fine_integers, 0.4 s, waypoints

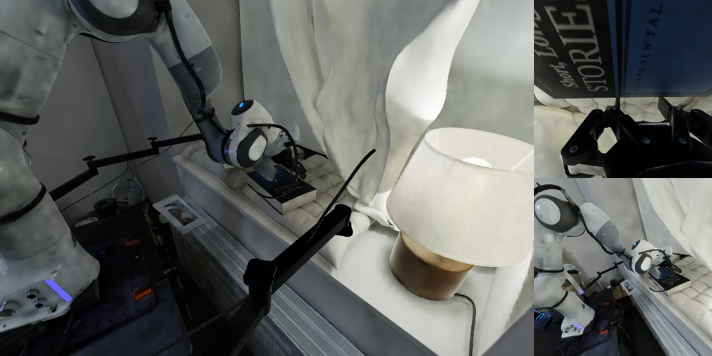R 710 18 97, 63 1 -78, -1 100 1, 63. Camera 205 -550 537, 47 71 -52, 84 -55 0
71029,1792,9744,-152,24655,140,6326

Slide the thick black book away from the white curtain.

67076,1710,9293,-526,25519,95,6348
